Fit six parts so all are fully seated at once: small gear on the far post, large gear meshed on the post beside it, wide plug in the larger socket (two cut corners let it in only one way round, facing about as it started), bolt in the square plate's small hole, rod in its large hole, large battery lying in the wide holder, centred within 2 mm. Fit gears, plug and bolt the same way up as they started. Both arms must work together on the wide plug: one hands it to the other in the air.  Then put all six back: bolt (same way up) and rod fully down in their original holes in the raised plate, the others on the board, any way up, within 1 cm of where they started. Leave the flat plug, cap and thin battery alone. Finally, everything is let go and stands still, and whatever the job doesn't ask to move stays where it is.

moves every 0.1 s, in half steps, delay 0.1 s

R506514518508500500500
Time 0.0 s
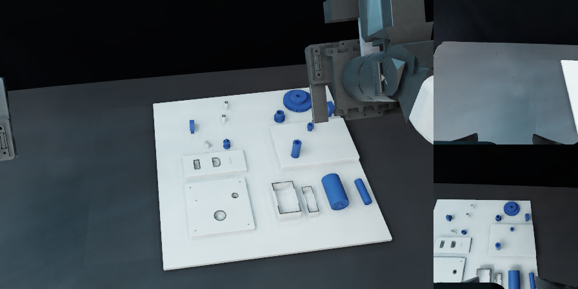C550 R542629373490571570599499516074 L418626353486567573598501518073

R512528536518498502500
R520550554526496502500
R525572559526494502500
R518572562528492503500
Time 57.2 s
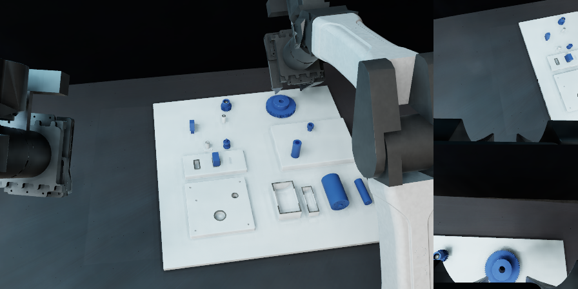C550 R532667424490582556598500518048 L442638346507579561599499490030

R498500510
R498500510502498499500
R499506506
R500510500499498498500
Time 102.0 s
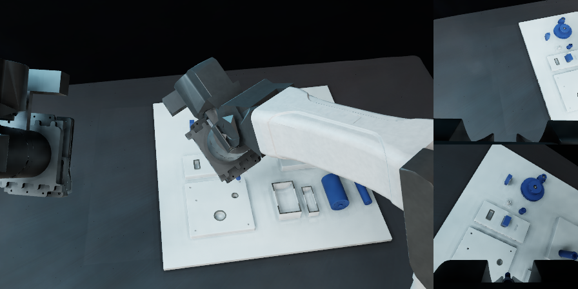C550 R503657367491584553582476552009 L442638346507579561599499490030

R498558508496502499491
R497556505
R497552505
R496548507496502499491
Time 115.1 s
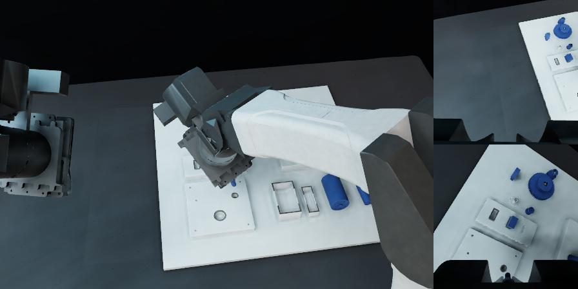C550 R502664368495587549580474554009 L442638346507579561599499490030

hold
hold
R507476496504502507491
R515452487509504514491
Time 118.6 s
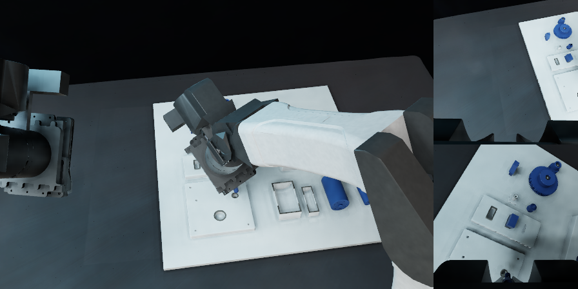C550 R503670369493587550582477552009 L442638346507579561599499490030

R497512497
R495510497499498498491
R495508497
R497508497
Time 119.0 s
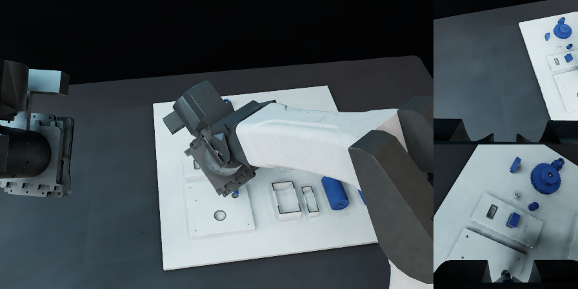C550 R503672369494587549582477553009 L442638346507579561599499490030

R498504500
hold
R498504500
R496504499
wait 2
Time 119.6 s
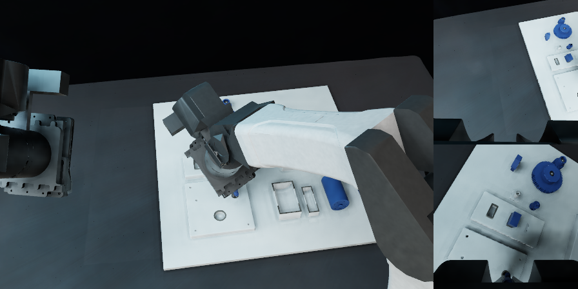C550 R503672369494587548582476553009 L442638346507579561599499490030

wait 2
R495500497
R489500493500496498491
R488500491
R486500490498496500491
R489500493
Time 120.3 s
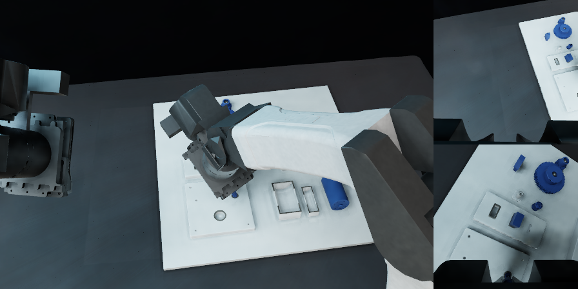C550 R502672369494587549581476553009 L442638346507579561599499490030

R489502493
R493502496
R495502497
R496502499
R498504500498500500491
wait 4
R498502500495500503491
R500502500494498507491
R500502500488498514491
R498502500483496521491
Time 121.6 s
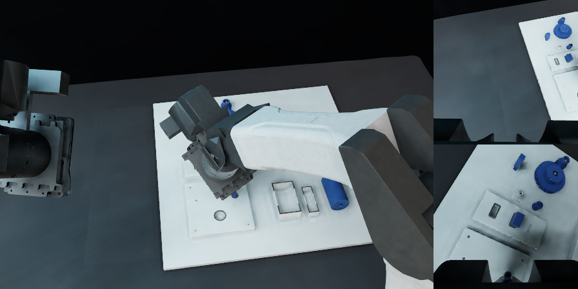C550 R502673369494588548581476553009 L442638346507579561599499490030

R500502498479496528491
R500502498478494530491
R499504498481494526491
R499504496484494523491
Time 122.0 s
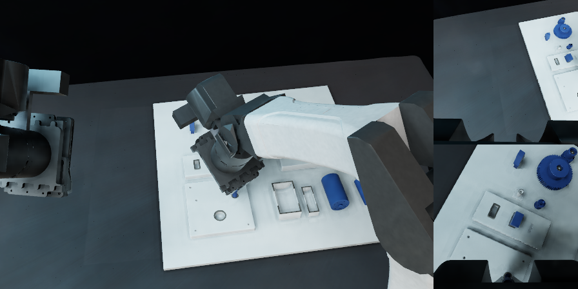C550 R503674369485590540584490554009 L442638346507579561599499490030

R497504495488494514491
R498504493492494508491
R498502493495494505491
R499502496497494503491
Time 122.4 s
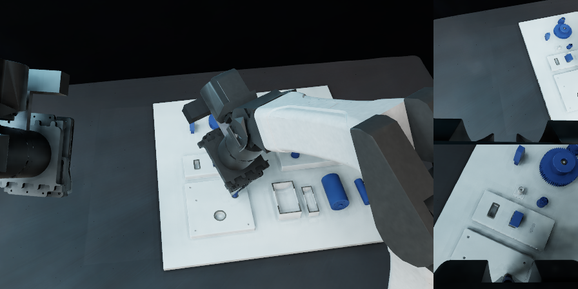C550 R503675369479591535584499554009 L442638346507579561599499490030

R498500493497494503491
R498500493497494503491
R498500493497494503491
R498500493497496503491
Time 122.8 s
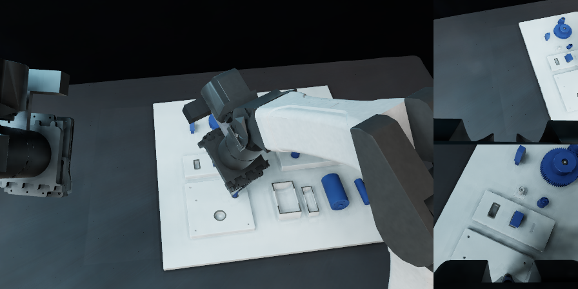C550 R503675369478591535584499555009 L442638346507579561599499490030

R498500493
R499502494
R501502496
R501500496
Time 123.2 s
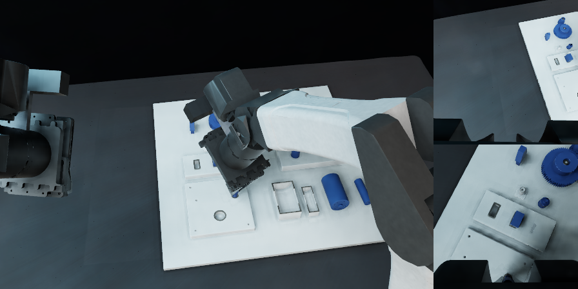C550 R503675369477591534583501555009 L442638346507579561599499490030

R501502496
R501502496
R501502496
hold
R501502496
R501502496
R501502496
R501502496500500500521
R501502496500500500521
R501500496500500500520
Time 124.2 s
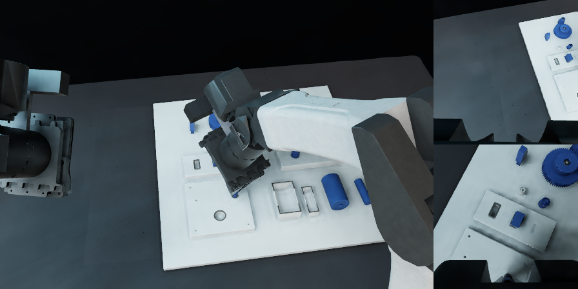C550 R503676369476591533583502556020 L442638346507579561599499490030

R500492508
R501486515507502498500
R501486515507502498500
R501486515507502498500
R497446520512502503500
R491404527515502506500
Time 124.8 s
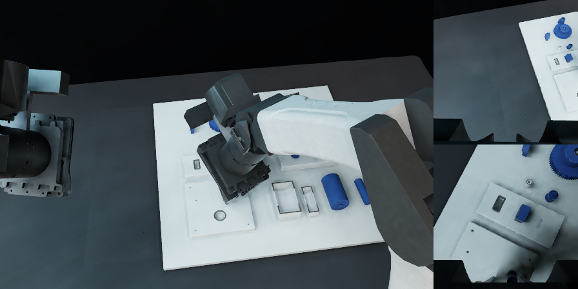C550 R503677367475592531582503557031 L442638346507579561599499490030

R495384521513502505500
R502376511512502503500
R535406510504510499500
R567438514498518493500
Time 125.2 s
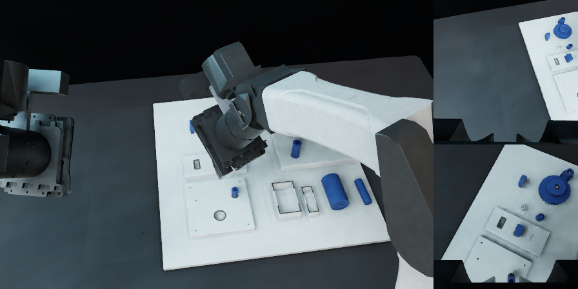C550 R500660372470588538582503557031 L442638346507579561599499490030

R568470510494518492500
R582494520490522489516
R580508526490524489516
R584518537490526489509
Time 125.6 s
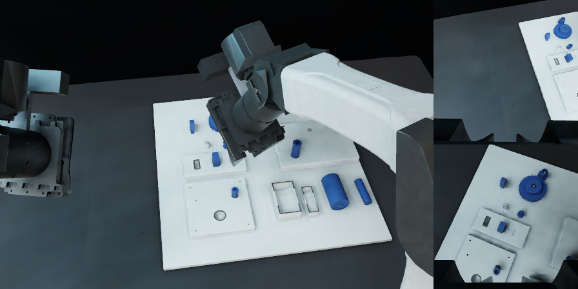C550 R508658374475589537587503550044 L442638346507579561599499490030

R566520532492520492500
R570522535492522492500
R574514536494522492500
R579508546496526493500
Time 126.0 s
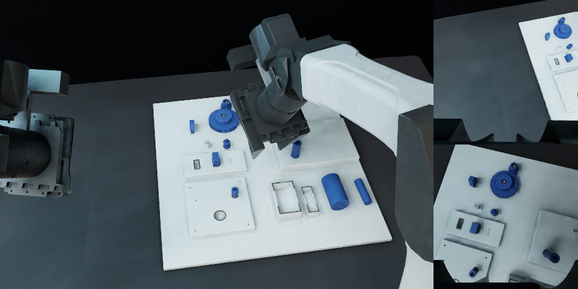C550 R518660379481591537592503540048 L442638346507579561599499490030

R582510559499528494500
R576514561503526495500
R553516546501518496500
R531524534501512496500
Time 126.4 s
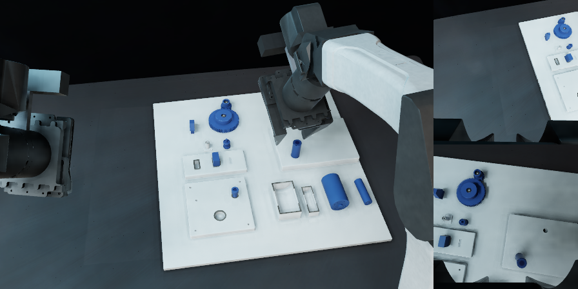C550 R529661387487591539596502528048 L442638346507579561599499490030

R515528530503508497500
R508534529503506497500
R508538529
R509532523
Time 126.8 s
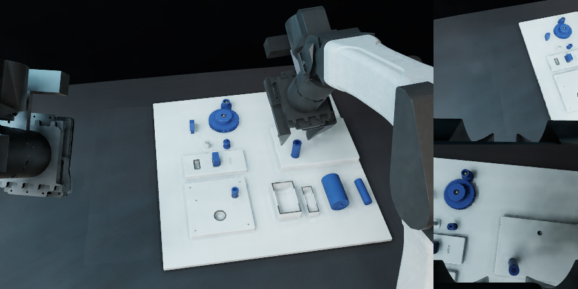C550 R531664390488591539597502526048 L442638346507579561599499490030

R510534517
R511536513
R512540509
R514542503497504497500
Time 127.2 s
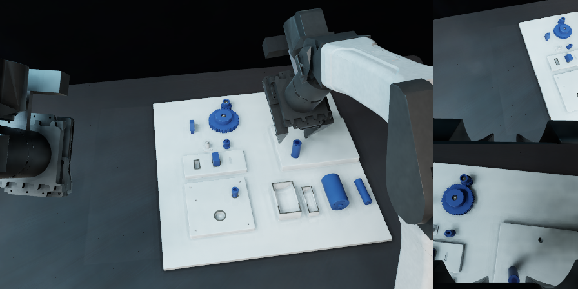C550 R530665392488590541597501526048 L442638346507579561599499490030

R515544499495504497500
R515544497497504497500
R515540497497504497500
R515538496495504497500
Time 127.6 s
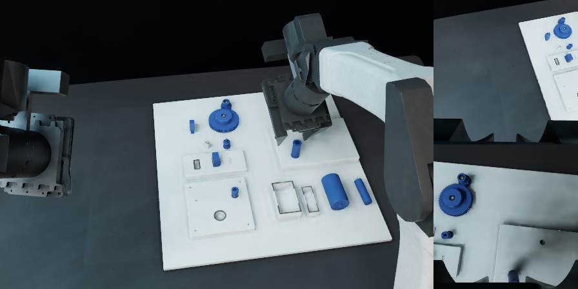C550 R530668392488590541597501526048 L442638346507579561599499490030

R513534497495504497500
R515534497497504497500
R515534497497504497500
R515532496497504497500
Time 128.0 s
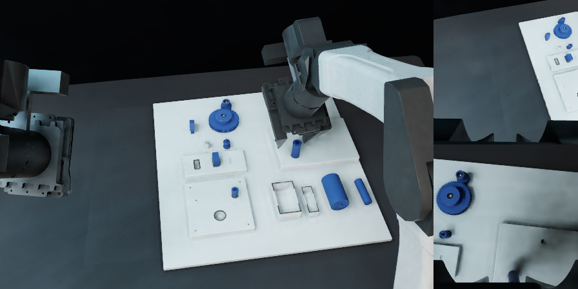C550 R530669392488590541597502526048 L442638346507579561599499490030

R515528497497504497500
R513526497497504497500
R515526497497504497500
R515526497495504497500
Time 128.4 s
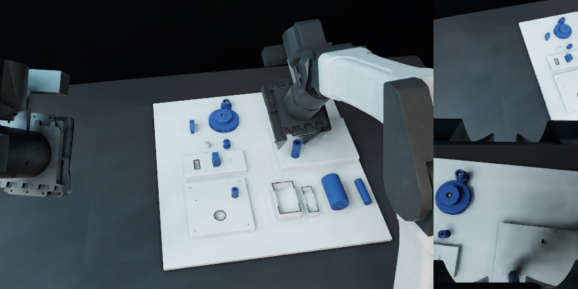C550 R530670392488590541597501526048 L442638346507579561599499490030

R514524495495504497500
R511518498497504497500
R507508498
hold
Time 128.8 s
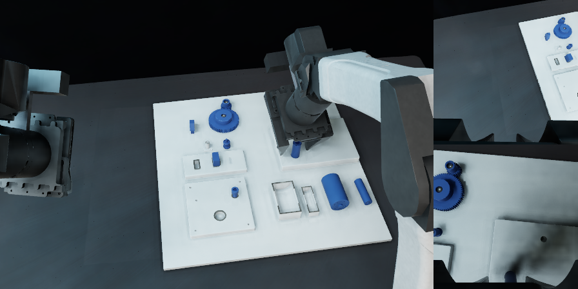C550 R532673391489591539597501525048 L442638346507579561599499490030

hold
hold
hold
hold
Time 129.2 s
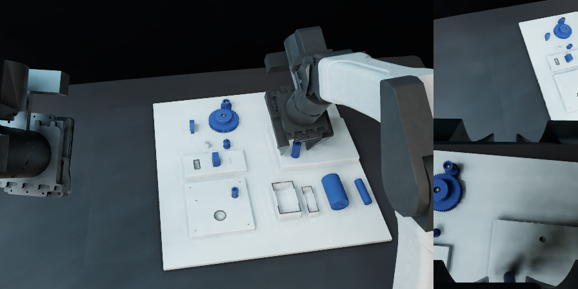C550 R532673391490591540597500524048 L442638346507579561599499490030

R500498500500500500460
R500498500500500500460
R500498500500500500472
R496498499500500502492
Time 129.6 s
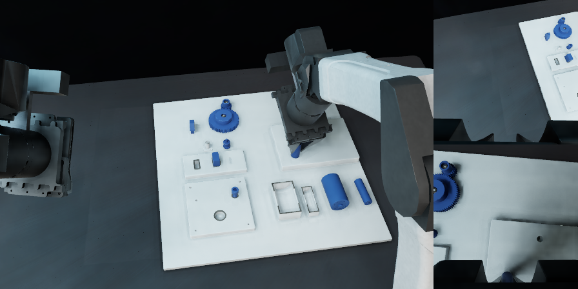C550 R533673391491591540597499523014 L442638346507579561599499490030

R494498499500498502493
R496498499500498502493
R496498499
hold
R494460507506498501490
R494422515512498503490
R495408511512498503490
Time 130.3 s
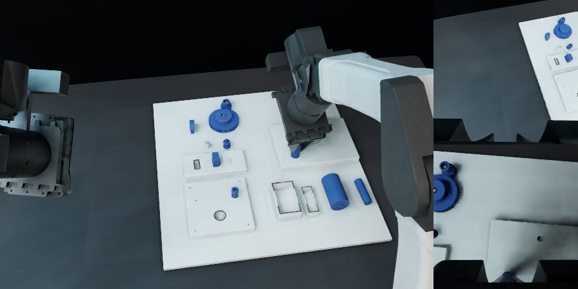C550 R533673391491591540597500523013 L442638346507579561599499490030

R496396507510498502490
R490392498510496502490
R486390488508494502490
R468416461502486500490
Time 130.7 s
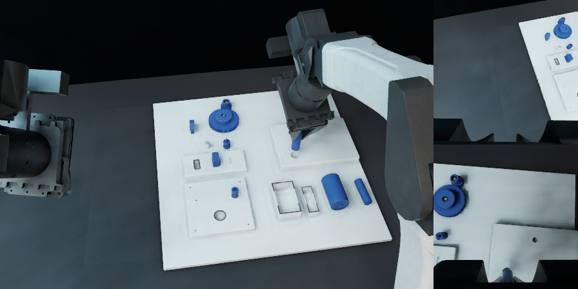C550 R532665392491591541597500523013 L442638346507579561599499490030

R451440441497480497490
R437460427493474496490
R433470420491472496490
R440478418489472493490
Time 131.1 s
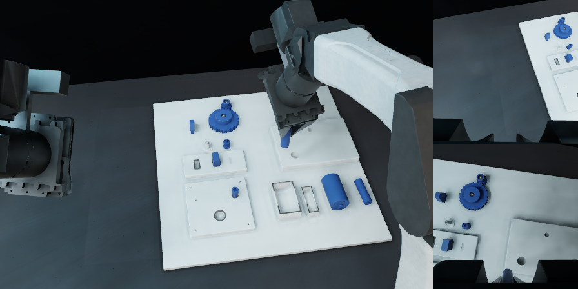C550 R524659387487591539595500531013 L442638346507579561599499490030

R446482415489472493490
R447486411487472493490
R447486411488472491490
R449484414490472491490
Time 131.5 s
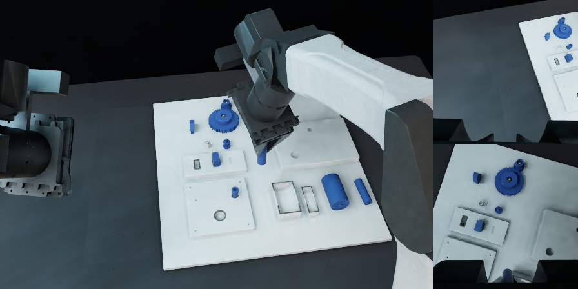C550 R513658376484593532590500544013 L442638346507579561599499490030

R451492414488472491490
R455498415486474490490
R458504418484476490490
R476504439486482490490
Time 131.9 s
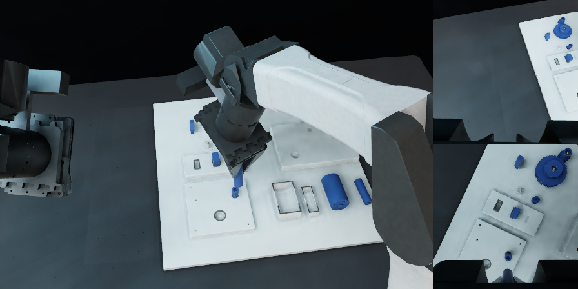C550 R503659366483595525582500557013 L442638346507579561599499490030

R478514464491488494490
R475522484495492497490
R471528493497492497490
R474524498498494500490
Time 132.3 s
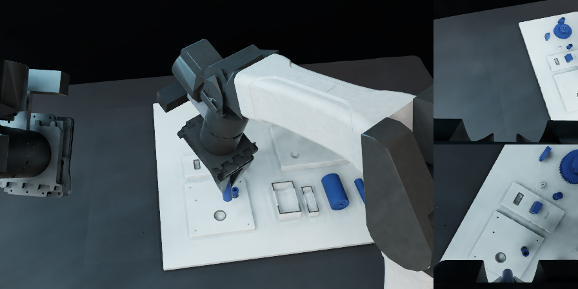C550 R499661360484597520578500562013 L442638346507579561599499490030

R477520503
R482518506502498500490
R486522507500498500490
R489526502497498497490
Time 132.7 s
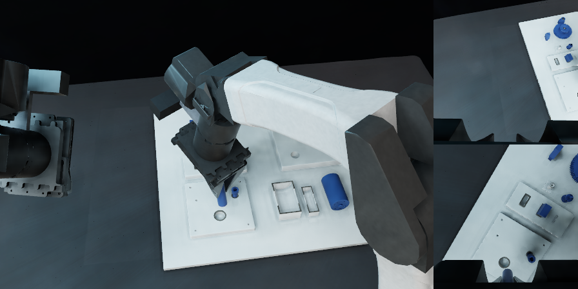C550 R497664360485597519577500564013 L442638346507579561599499490030

R492526498
R492518498497498497490
R495514495
R498514493495498497490
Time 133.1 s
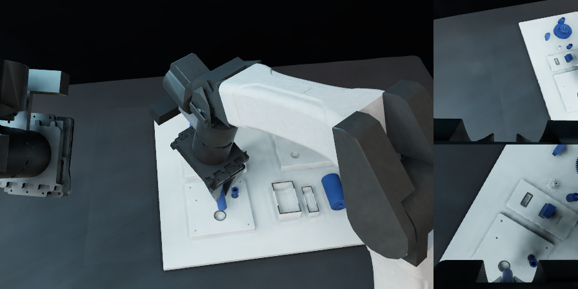C550 R497667360486598517577500564013 L442638346507579561599499490030

R498512493
R498512493
R498510493
R496506493
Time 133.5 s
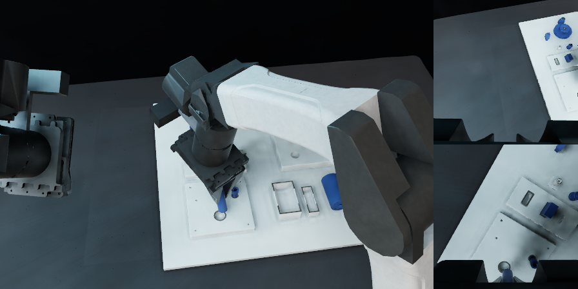C550 R497668360487598516577500564013 L442638346507579561599499490030

R497506495
R497506495
R498506493
R497506495
R497504495
R497502495
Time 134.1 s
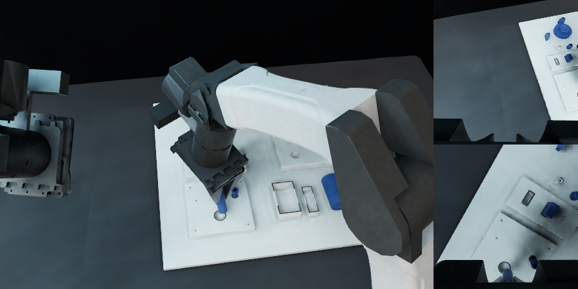C550 R497669360487598515577500564013 L442638346507579561599499490030

R499500496
R499500498
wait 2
R499504498
R499510498496500501490
R499514498
R499516498494500499490
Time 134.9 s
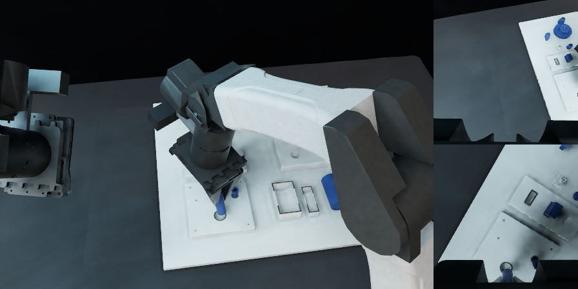C550 R496670359487598514576501564013 L442638346507579561599499490030

R498514500
R498510501
R497504503
R497500503
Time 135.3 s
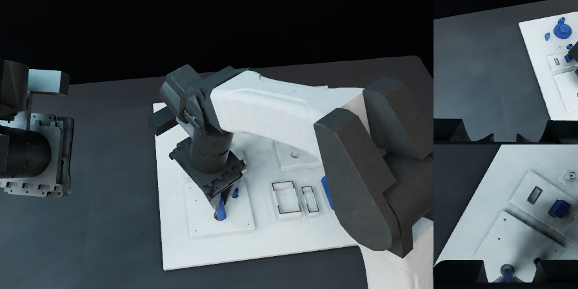C550 R496672359489599512576501564013 L442638346507579561599499490030

R497500503
R497500503
R497500503
R497500503
R497498503
R499500504
R499500504
R499500504
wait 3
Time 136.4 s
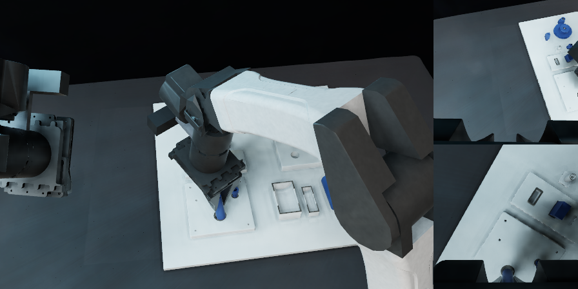C550 R496672359488598512576501565013 L442638346507579561599499490030

hold
R498500501
R497500503
R495502505502500500490
R492500508
R491500510503500503490
R491502512
R492502508
